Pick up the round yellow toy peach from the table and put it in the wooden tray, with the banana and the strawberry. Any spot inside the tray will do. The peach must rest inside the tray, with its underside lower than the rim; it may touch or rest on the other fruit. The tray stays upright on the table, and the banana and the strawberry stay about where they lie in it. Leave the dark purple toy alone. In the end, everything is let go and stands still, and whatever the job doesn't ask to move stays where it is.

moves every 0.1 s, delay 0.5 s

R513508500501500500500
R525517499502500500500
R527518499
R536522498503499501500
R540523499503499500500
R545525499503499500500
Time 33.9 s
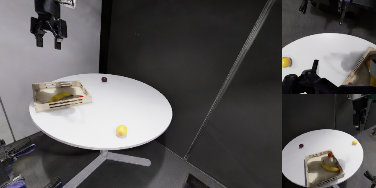C526 R418536376505597476406513531088e384441279

R536520499502498499500
R536520499503498499500
R538521500503498499500
R543524499504498499500
R536519498503498499500
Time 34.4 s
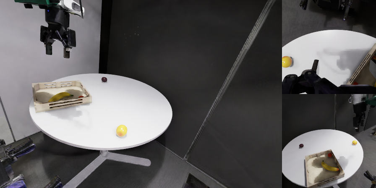C526 R428544375503598479406510533088e387441282

R537521498502498499500
R538522499502498499500
R543524500503498499500
R536520499503498499500
R537521499503498499500
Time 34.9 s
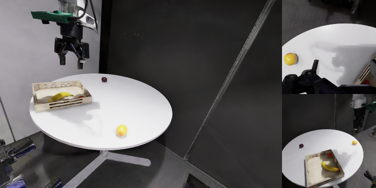C526 R440552375502598483406508534088e391442285

R539521500503498499500
R543523500503498499500
R536518500502498500500
R539520501502498500500
R541521503503498500500
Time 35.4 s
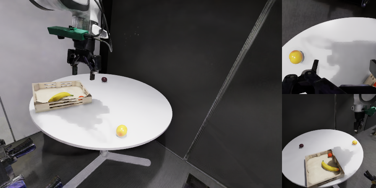C526 R453561375501599486406506535088e397443290

R545523504503498500500
R537519504503498500500
R538520505503498500500
R539522506504499500500
R542524505504499501500
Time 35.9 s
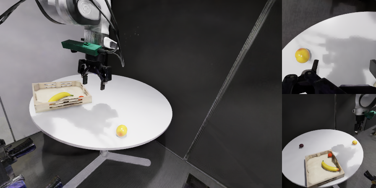C526 R463568373501599489406505535088e402445294

R535520505503499501500
R535523505504499501500
R536526507504499501500
R539530506505499502500
R532524506504499502500
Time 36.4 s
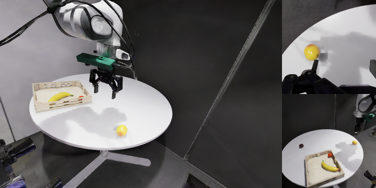C526 R476576373502600492406504534088e409449299

R532528506504499501500
R529529506504499501500
R528530507504500501500
R526529506504500501500
R521520506503499500500
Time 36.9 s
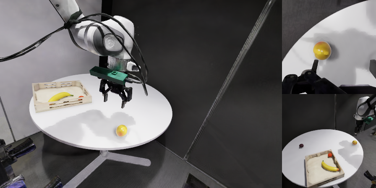C526 R487586372501600495406502534088e418454303

R516517506
R512514506
R510513506
R510512505
R510511504
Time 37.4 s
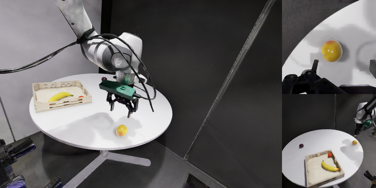C526 R495596372500600498406500534088e425461308

R510510504
R510509504
R510509503
R510507503
R509504503
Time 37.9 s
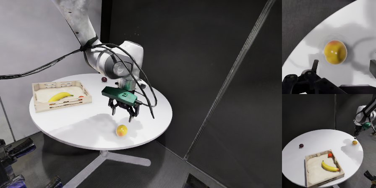C526 R497603373500600498406500534088e429465310

R509502503
R508500503
R508499503
R506499503
R504500502
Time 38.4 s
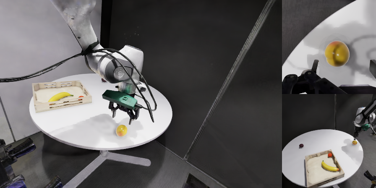C526 R498606373499600498406500534088e430467311

R502501501
hold
hold
hold
hold
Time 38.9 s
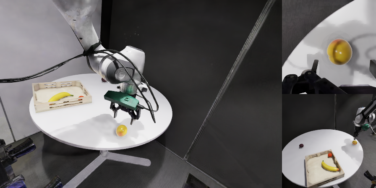C526 R500606374500600499406500533088e431467311

hold
R499513501
R499525502
R499526502
R499530502
R500528503
R500525503
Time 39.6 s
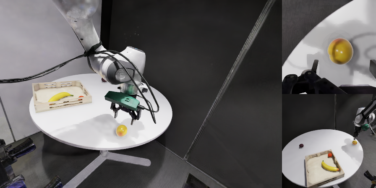C526 R500606374500600500406500533088e432468312

R500521503
R500517503
R501513503
R501511503
R500510503
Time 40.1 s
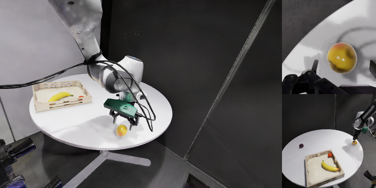C526 R500616374500600500406500533088e434473314

R500509502
R499508502
R499507502
R499505502
R499503502
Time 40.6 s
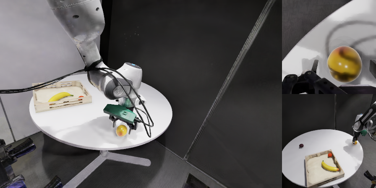C526 R500622374500600500406500533088e436477316

R499502502500501500460
R499501501500501500460
R499500501500501500460
R499500501500501500460
R499500501500501500460
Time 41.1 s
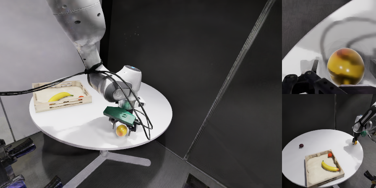C526 R500624374500600500406500533088e437478317

R499500501500501500460
R499500501500501500460
R499500501500501500460
hold
hold
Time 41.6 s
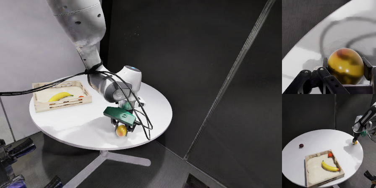C526 R500625374500600500406500533059e437479317

hold
hold
hold
hold
hold
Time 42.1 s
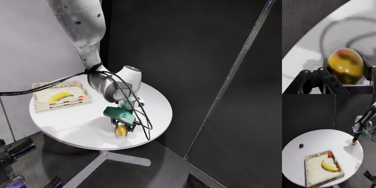C526 R500625374500600500406500534059e437478317

hold
R499484500
R498467501
R491446504500497500490
R482428506499494501490
R464426511498491501490
R449430514498488501490
R442450513497487501490
R443468509497488501490
R448481506496489500490
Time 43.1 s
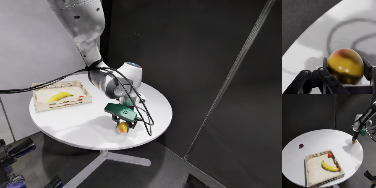C526 R501619377501600501406500534059e435476316

R464489498496492500490
R467492499496493499490
R466492502497493499490
R461492506497492499490
R468491503497493499490
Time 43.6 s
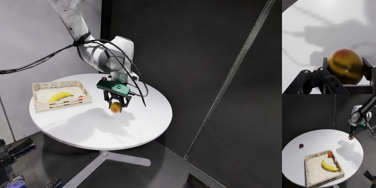C526 R483599389499600503402499521059e424464313

R467491505498493498490
R467491506498492498490
R463491509498492498490
R471491505498493498490
R469492505498493498490
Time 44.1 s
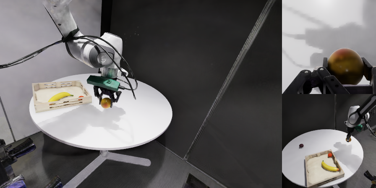C526 R471599395498600502401498514059e421462315

R468492506498493497490
R464492509498492497490
R472492505498493497490
R471492507498493498490
R471493508498493498490
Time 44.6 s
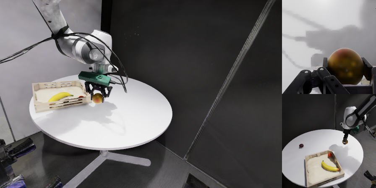C526 R457599403497600502400497505059e416462317

R467493511498492498490
R475493508498493497490
R473494510498493497490
R472494513498493497490
R468495516498492498490
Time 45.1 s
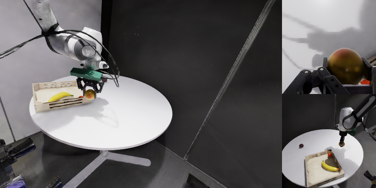C526 R445599408498600501400498498059e413462319

R476496512497494498490
R475498513497493498490
R475499515497493498490
R470500519497492498490
R477500514497493498490
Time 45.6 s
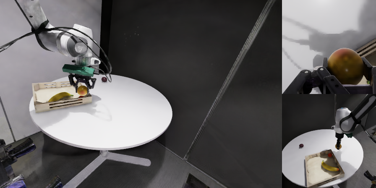C526 R431598415498600502401498489059e409462322

R475500516497493497490
R474499517497493497490
R470499520497492497490
R477499515497493497490
R476499516498493497490
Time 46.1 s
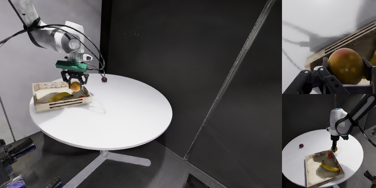C526 R419597422497600502402498482059e406463324

R475500518498493497490
R471500520498492498490
R478499516497494498490
R477500517497494497490
R476500519498493497490
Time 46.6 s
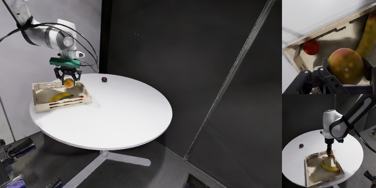C526 R406597429498600502403498475059e402466329

R471500523498492497490
R478500518498493497490
R477503519498493497490
R479505519498494497490
R479506519498494497490
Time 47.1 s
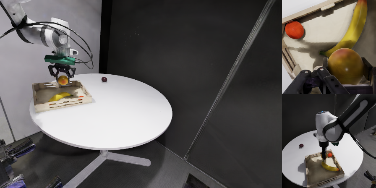C526 R393597436497600501406498467059e399470333

R481506518498494497490
R488504513498495496490
R493506510498497496490
R498507508498498496490
R500507507498499497490
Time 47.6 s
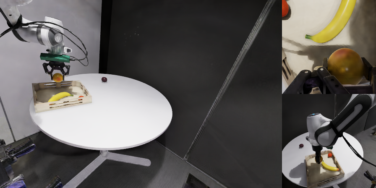C526 R381599443497600501409498459059e395476338

R501507506499499497490
R502506505499499497490
R501505504499499496490
R501505505499499496490
R501505505499499496490
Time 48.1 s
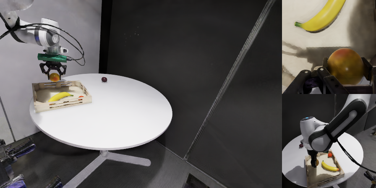C526 R374601447497600501410498457059e393480341

R503503504499499496490
R505501503499499496490
R507499502499499496490
R508498501499499496490
R509497500499499496490
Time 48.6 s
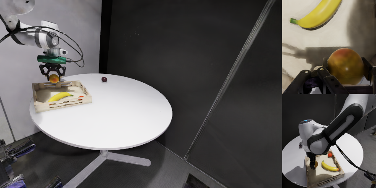C526 R372605449497600501410497457059e392483343

R507498500499499497490
R505499499
R503500499
hold
hold
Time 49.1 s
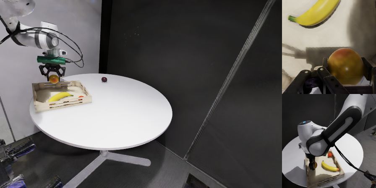C526 R372605449498600500410498456059e391485344

hold
hold
hold
hold
R499511500
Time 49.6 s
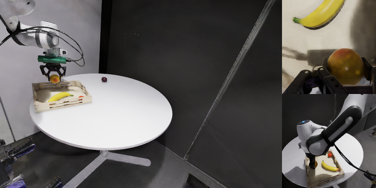C526 R373605449500600500410500456059e391485344

R499522500
R499531501
R499534503
R499531505
R499526507
R499518507
R499513508
R499510507
R499509507
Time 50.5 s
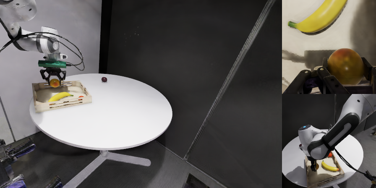C526 R374613447500600498410499456059e391489346

R498510506
R498510506
R499511506
R499508506
R499505506
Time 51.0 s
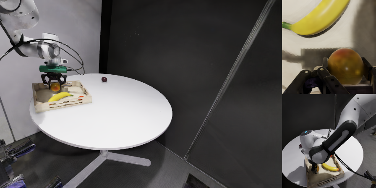C526 R374620448500600497410499456059e391493348

R499502506
R499501506
R499502504
R500501502
hold
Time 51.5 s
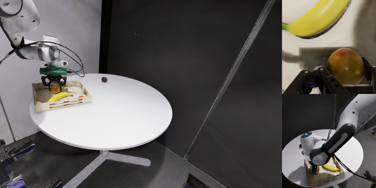C526 R373623448500600497410499456059e391495348

hold
R500501499500500500529
R500501499500500500529
R500501499500500500529
R500501499500500500521
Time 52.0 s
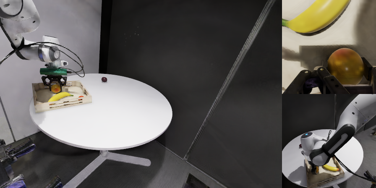C526 R373623449500600500410500456059e391496348

R500499499500500500512
R500498499
R500498499
R500498499
R500498499
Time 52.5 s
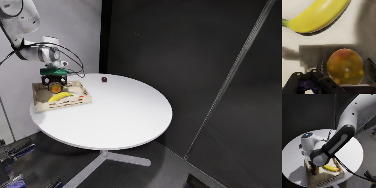C526 R373624449500600500410500456081e391496349

R500498499
R500498499
R500498499
R500498499
R500485499
R500473499
R500452498
R499436495
R498427490497500500500
R498425487496500501500
R497448485496501502500
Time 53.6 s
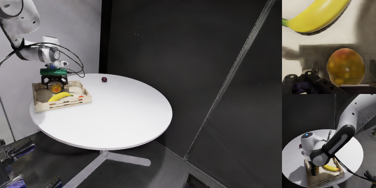C526 R373623450500600501410500456088e391495348

R497472484496501503500
R497493484496501504500
R496503485496501505500
R496504487496501505500
R495501490497501505500
